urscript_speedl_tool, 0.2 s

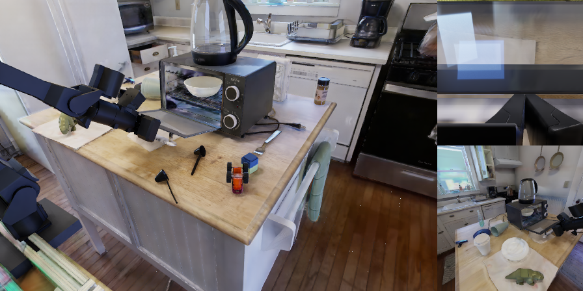R -212 349 638, 46 63 63, 81 0 -59, 0. Camera 419, -1 55 84, 100 2 0

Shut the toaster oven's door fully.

speedl(in_tool([0.049, -0.005, -0.019, -0.02, -0.17, 0.00]), a=5)
rq_move(255)
